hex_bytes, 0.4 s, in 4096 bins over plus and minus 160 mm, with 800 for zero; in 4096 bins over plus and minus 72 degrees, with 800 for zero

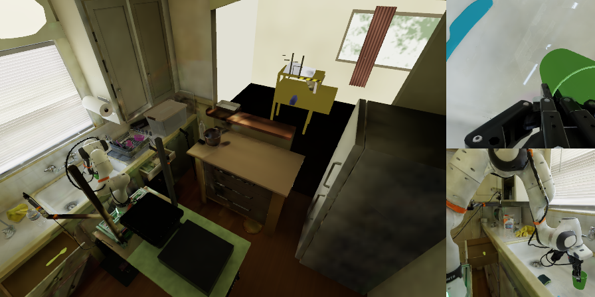R -1332 1645 1535, -14 97 19, -99 -14 -1, 5. Camera 1755, 0 64 76, 100 0 0

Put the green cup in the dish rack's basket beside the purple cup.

54B65233B8048017EBFF2
